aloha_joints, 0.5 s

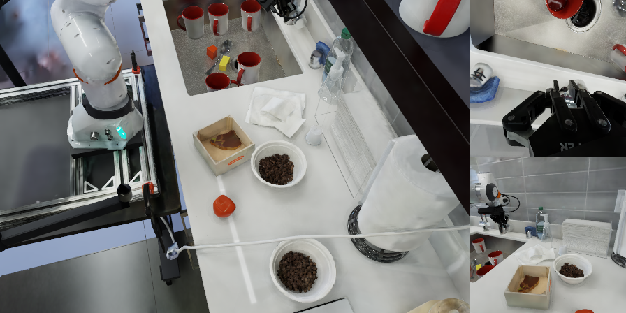R joints 19 28 6 -116 -7 160 13, 608 287 93, 24 11 -96, -28 96 4, 24. Camera 181 -791 942, 12 53 -84, 97 -22 0
[0.325, 0.488, 0.112, -2.020, -0.122, 2.785, 0.229, 0.28]

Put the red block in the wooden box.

[0.335, 0.332, 0.134, -2.162, -0.120, 2.754, 0.255, 0.34]
